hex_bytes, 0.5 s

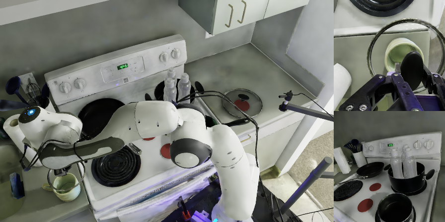R -413 967 513, 0 100 0, 35 0 -94, 36. Camera 1147, 0 76 65, 100 0 0

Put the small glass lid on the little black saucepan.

B977777887F0827A3BFFE
